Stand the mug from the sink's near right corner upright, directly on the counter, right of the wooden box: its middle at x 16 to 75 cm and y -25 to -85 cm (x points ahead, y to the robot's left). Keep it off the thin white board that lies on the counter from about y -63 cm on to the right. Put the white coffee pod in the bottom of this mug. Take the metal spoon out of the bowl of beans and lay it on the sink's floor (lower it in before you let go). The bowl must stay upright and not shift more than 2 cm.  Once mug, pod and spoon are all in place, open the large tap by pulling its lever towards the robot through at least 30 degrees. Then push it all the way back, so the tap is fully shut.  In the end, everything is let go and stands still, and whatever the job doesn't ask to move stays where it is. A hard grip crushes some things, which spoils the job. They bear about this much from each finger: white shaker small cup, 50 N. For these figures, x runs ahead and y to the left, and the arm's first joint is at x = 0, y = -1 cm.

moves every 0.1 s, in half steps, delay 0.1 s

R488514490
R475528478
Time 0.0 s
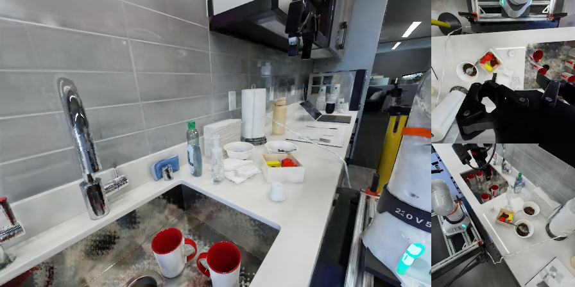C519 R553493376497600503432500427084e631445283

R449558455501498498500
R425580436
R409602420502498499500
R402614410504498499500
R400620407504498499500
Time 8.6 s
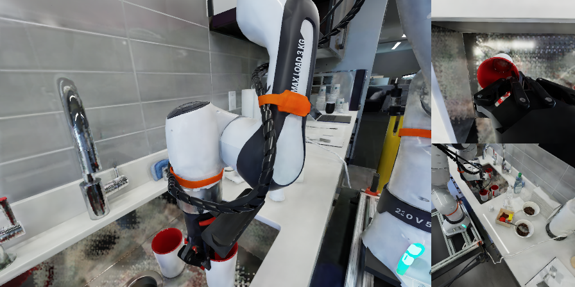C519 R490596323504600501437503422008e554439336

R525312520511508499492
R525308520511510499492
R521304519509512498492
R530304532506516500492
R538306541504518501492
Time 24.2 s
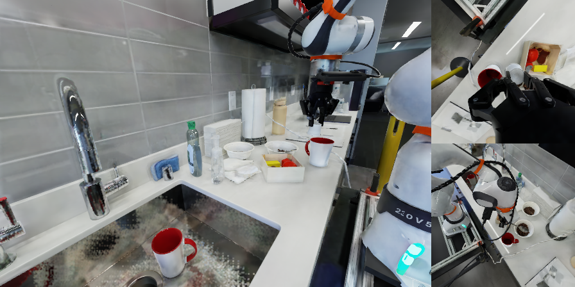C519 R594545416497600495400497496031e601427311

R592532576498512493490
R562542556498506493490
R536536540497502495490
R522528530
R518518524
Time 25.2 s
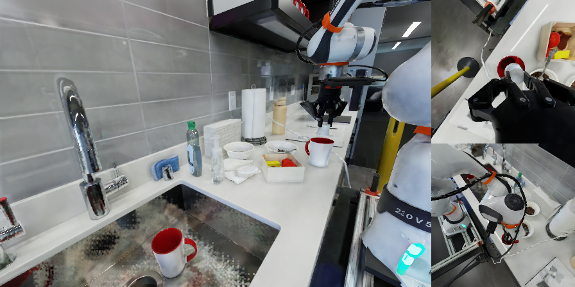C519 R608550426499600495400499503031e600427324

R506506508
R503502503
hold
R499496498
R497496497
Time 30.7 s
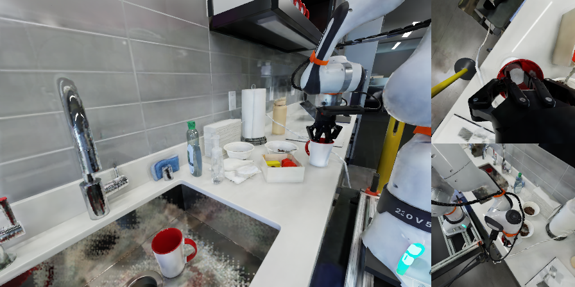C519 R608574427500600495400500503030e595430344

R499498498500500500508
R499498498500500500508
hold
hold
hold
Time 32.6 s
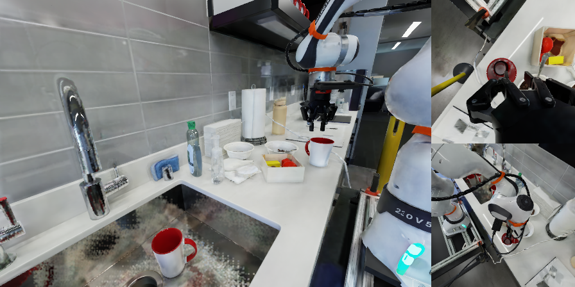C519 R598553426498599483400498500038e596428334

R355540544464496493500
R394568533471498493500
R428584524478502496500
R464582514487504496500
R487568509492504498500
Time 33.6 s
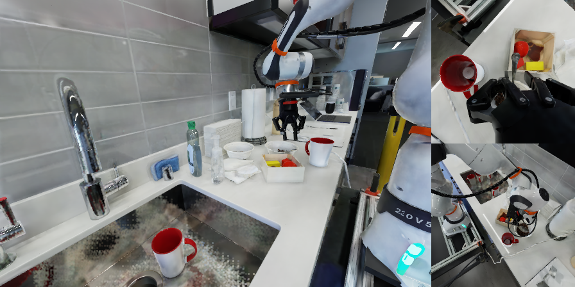C519 R575563427501593465400500496038e585433352

R494516519
R495516517
R496514513
R497510510
R501504504
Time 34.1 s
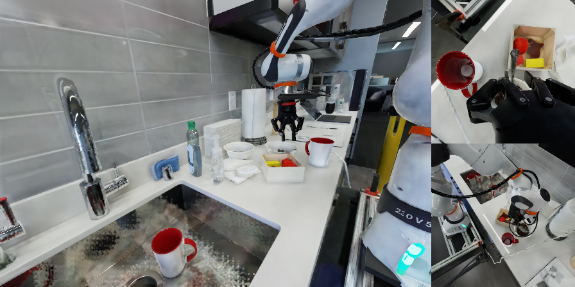C519 R574565429502594465400500497038e585434353

hold
R502496499
R501496498
R499496496
R499496496
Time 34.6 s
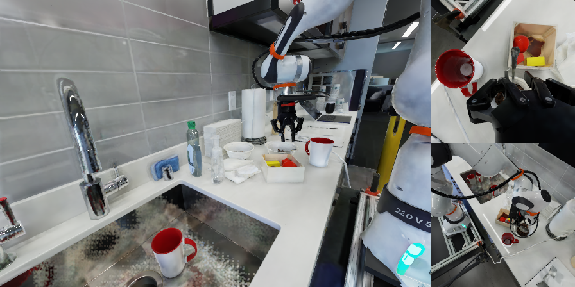C519 R574566430502594465400501497038e584435355

R499496496
R499496496
R501496496
R501496496
R501496496
R501496496
R501498496
R502500494
R502500494
R502500494
R501500496
hold
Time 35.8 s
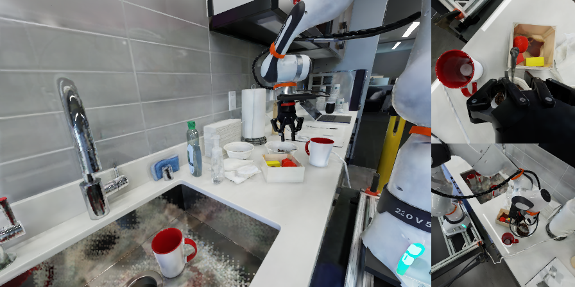C519 R574565430501594465400500497038e585434354

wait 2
R501518496500502500494
R500538494500504500494
R499556489500504500492
R499572489
R498568493
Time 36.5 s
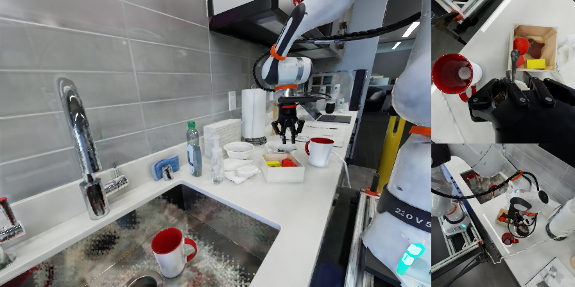C519 R574568427501594465400500498030e584434354

R497560497
R497542503
R495528509
R497518511
R497514511
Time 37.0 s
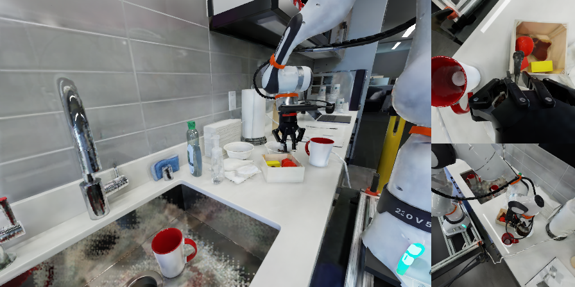C519 R574575425501593464400501499029e583436357

R497514511
R497514511
R497514510
R498510508
R498506506
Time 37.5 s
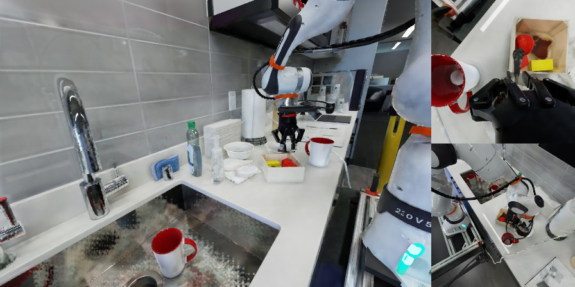C519 R574577426501594465400501500029e583436357

R498502506
R498498506
R499498504
hold
hold
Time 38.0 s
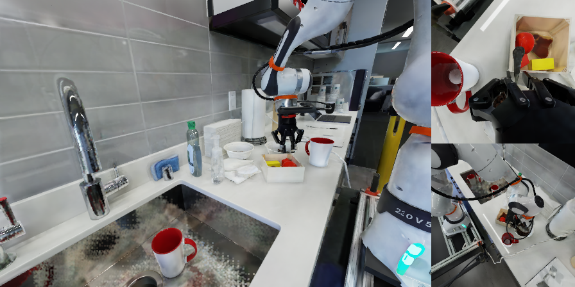C519 R574577426501594465400500499029e583437358

hold
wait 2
R501500498500500500470
R501500498500500500470
R501500498500500500473
R501500498500500500482
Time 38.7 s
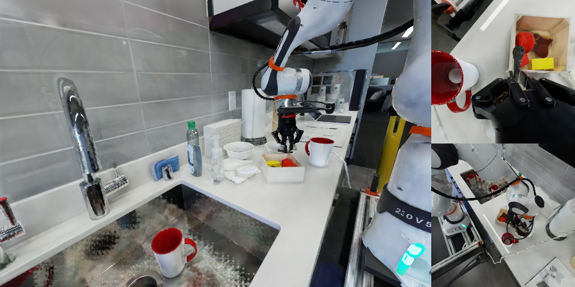C519 R574577426501594465400500499015e583437358

R501500498500500500488
R501500498500500500488
R501500498500500500488
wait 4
R500480494
R500460487
R498416479504492501490
R497374470510484501490
R488362448514462502490
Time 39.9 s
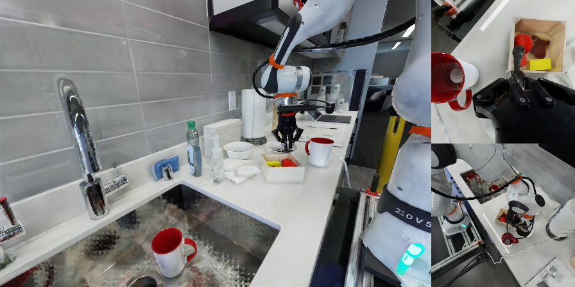C519 R573573426500594466400500498012e584435355

R479368425516446503490
R467406396513430504490
R457440380511422503490
R453468373511418503490
R451484372511416503490
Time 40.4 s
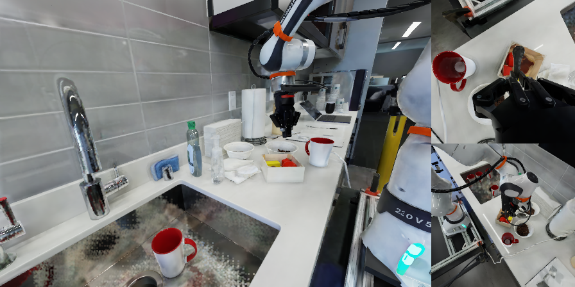C519 R566556414508596474408497462012e590428335

R448490380513416504490
R447492386515414507490
R445494392515414507490
R444494395515414507490
R438496394514418508490
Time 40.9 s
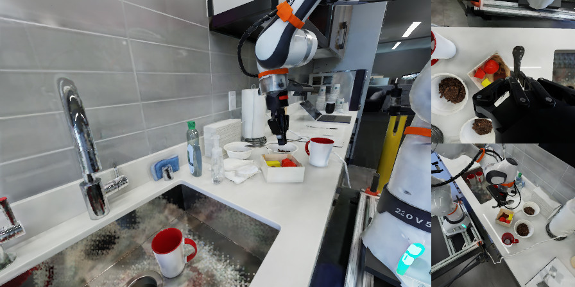C519 R553555392516597482440495420012e596426318

R432498392514422508490
R420504384510432509490
R410506377505440512490
R396512373500446513490
R389516375498448512490
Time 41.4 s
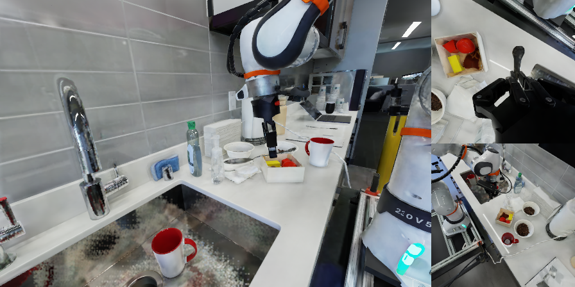C519 R537557370518598492482496402012e603427310

R386520378497450511490
R381524381497450511490
R377530382495450509490
R372532384493450508490
R369546386491448508490
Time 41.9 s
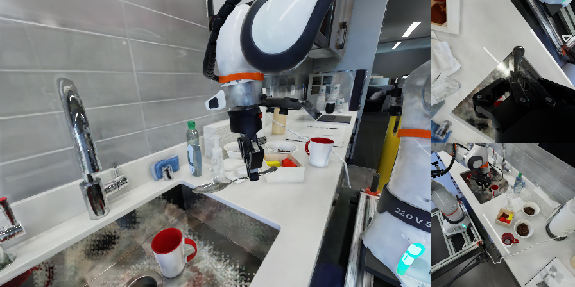C519 R517560345513599495515493401012e599427312

R368560389491446508490
R381594404489444507490
R392624415488442507490
R416654439488442507490
R435674460488444507490
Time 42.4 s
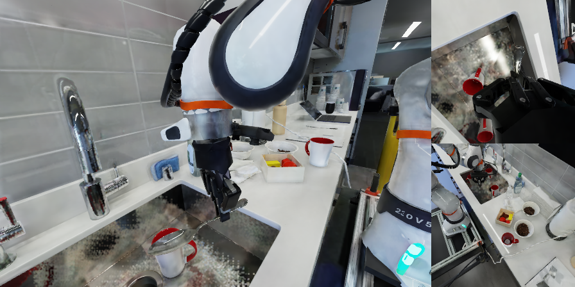C519 R498573326509599494549490413012e578428320

R452688479489458503490
R464692489490472499490
R468690497490484497490
R470686502491490495490
R470666503493494496490
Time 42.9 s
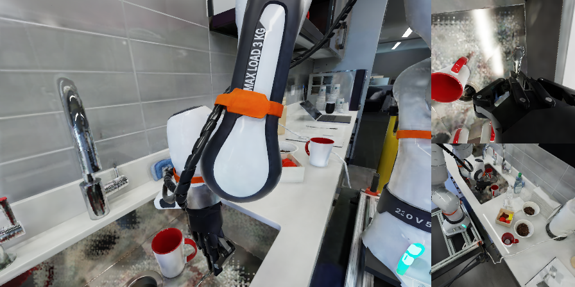C519 R494605321511599489566485426012e547442330

R472646502495496496490
R472614502
R475588501
R477562501
R480544502
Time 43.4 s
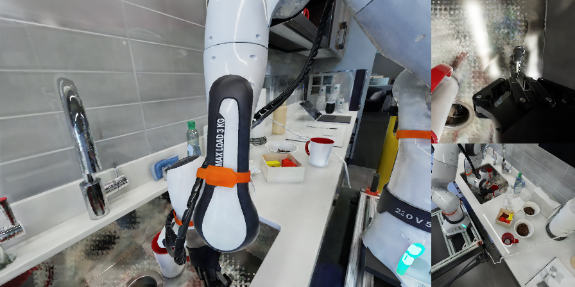C519 R492628321515598485565479427012e529461337

R482526505
R484514506
R486506506
R488502505
R490502505
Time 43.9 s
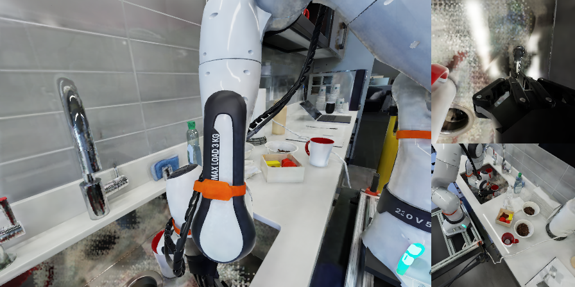C519 R491632321515598485566479428012e526465337

R493502504
R495502503
hold
hold
hold
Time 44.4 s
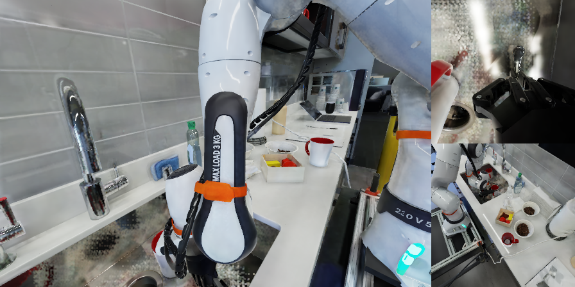C519 R490632322513598487568481429012e526465337

hold
R501500498500502500518
R501500498500502500518
R501500498500502500518
R501500498500500500510
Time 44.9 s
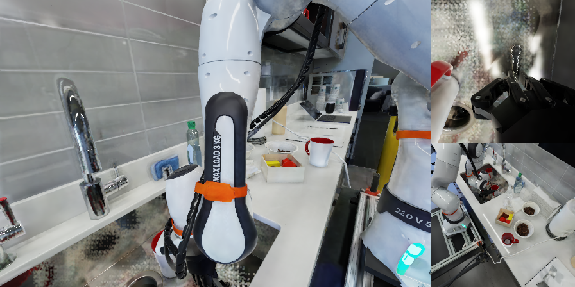C519 R490632322513598487567481428023e526465337

hold
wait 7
R501478502
R501456502
R503408505503500503500
R509364505505500504500
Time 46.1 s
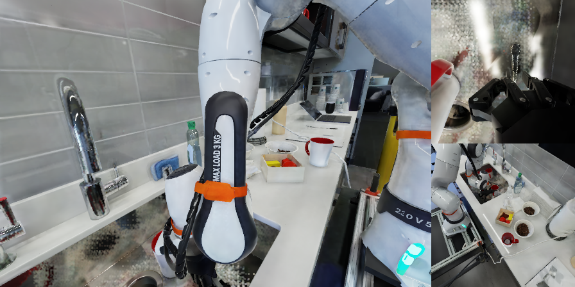C519 R489631322512598487567482428030e528463336

R519322506505504504500
R529294507507510504500
R537282515505526506500
R543280523505540506500
R538288539502552507500
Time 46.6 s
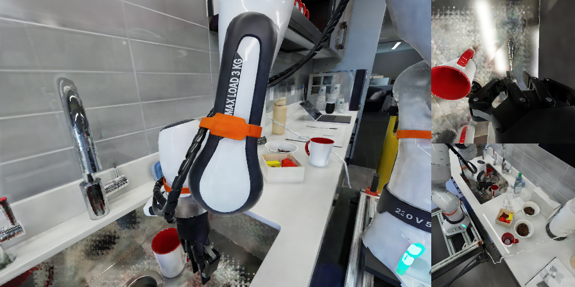C519 R485604323505599489563489423030e544444332

R533296552502560509500
R512314570501564511500
R494330584501568511500
R470358602501568511500
R452384613499568510500
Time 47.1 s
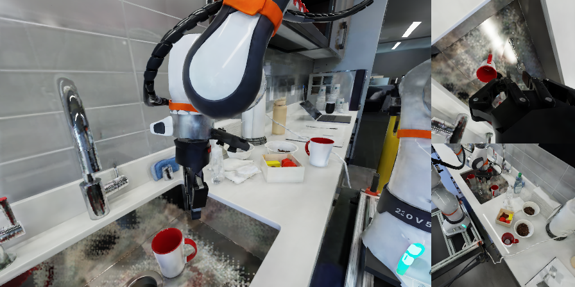C519 R482570335493599492530495405030e572429323

R429414625497564510500
R413436630498560508500
R394460629496558507500
R377478624496558507500
R355500609494552519500
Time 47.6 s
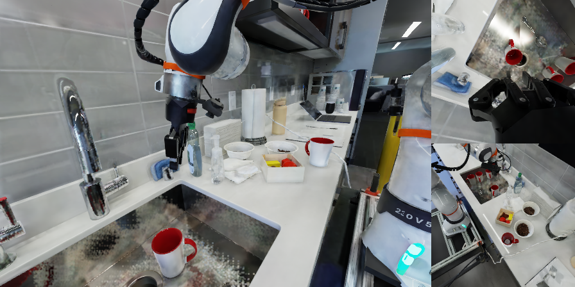C519 R467553358480598499490497401030e575429325

R337514597495546532500
R328530580496538543500
R328540565498532549500
R346542548497526545500
R363540532496522541500
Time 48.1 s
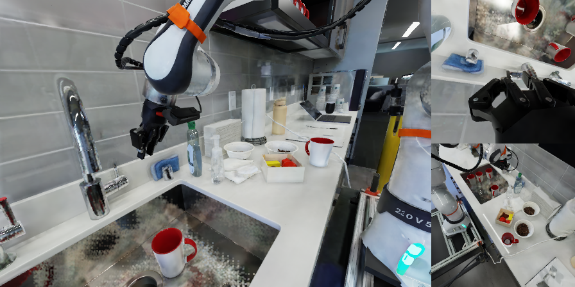C519 R439553375458590507466492406030e559436336

R392532518495516530500
R417522513496512522500
R447512509496508513500
R469504507496506507500
R484500506497504503500
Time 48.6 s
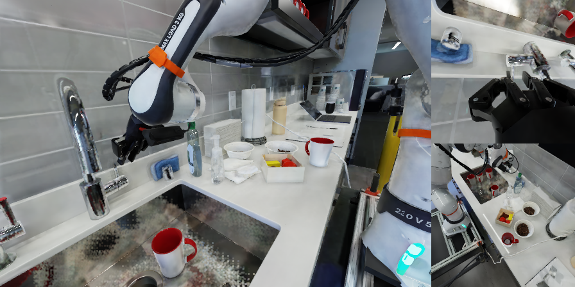C519 R423558378444582511460485409030e547445342

R493500504
R495500503
R499502504
R499504504
R499504502
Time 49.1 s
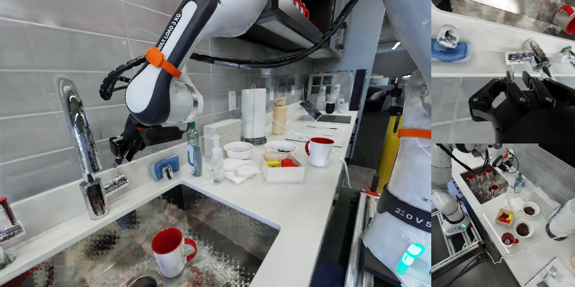C519 R421558378443582511459484410030e546445343

hold
hold
hold
hold
hold
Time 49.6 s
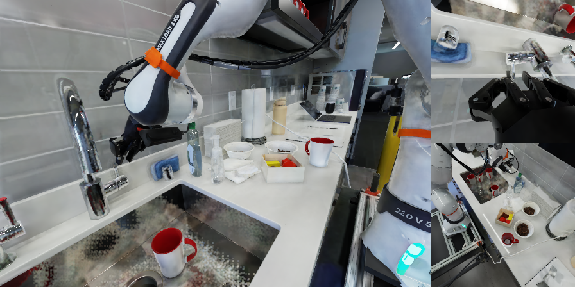C519 R421558379443582511458483411030e546446343

hold
hold
R489510503
R475518507
R465526512
R457528516
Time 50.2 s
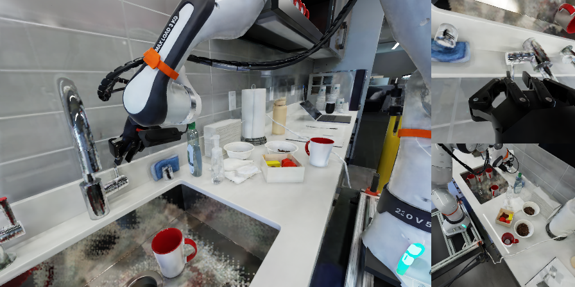C519 R420559379443581511459483410030e544447343

R463524520
R467518519
R476510518
R481506515
R488504511
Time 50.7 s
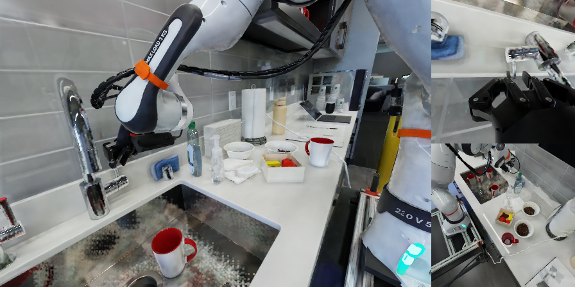C519 R413562381442581511459483410030e540452345

R495504509
R500504506
R503504505
R505504506
R505504506
